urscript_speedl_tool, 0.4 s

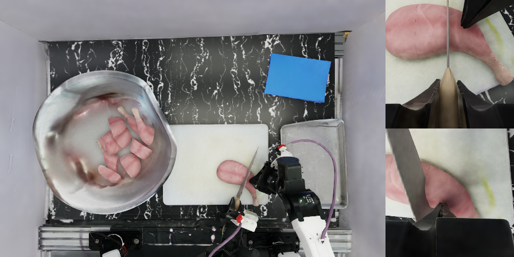R 213 795 -201, -27 95 13, 87 30 -38, 0. L 151 792 -281, 32 52 79, 93 0 -38, 20. Camera 852, -1 100 -2, 100 1 0

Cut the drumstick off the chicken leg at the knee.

speedl(in_tool([0.000, 0.000, -0.001, 0.00, 0.00, 0.00]), a=5) # right
rq_move(254) # right
speedl(in_tool([-0.007, -0.002, 0.022, 0.00, 0.00, 0.01]), a=5) # left
rq_move(255) # left
